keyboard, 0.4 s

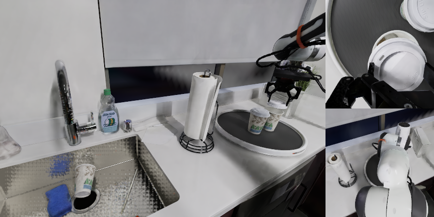R 612 276 764, -1 100 -1, -79 0 61, 70. Camera 450, 2 40 92, 100 -5 0

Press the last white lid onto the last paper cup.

> a7 f16 s8 x40
